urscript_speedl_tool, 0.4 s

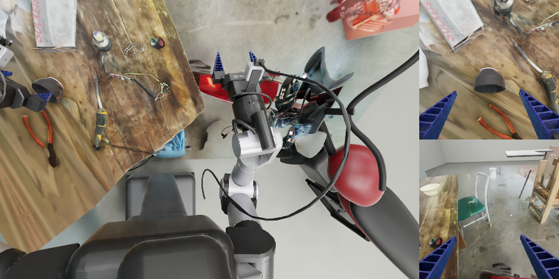R 225 615 238, -12 27 95, 99 3 12, 103. L -340 673 132, 20 91 37, 87 0 -49, 103. Camera 810, 23 97 -3, 97 -23 0

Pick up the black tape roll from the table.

speedl(in_tool([0.000, 0.000, 0.000, 0.00, 0.00, 0.00]), a=5) # right
rq_move(0) # right
speedl(in_tool([-0.023, 0.005, 0.053, 0.00, 0.01, 0.00]), a=5) # left
rq_move(0) # left
